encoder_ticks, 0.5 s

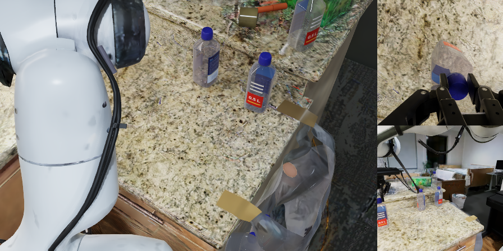R joints 28 30 11 -82 -6 114 21, 563 433 196, 1 2 -100, -34 94 1, 31. Camera -97 -211 874, 54 29 -79, 47 -88 0
2371,2392,2178,1114,1985,3342,2292,31

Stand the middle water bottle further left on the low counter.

2379,2421,2177,1170,1977,3298,2302,0
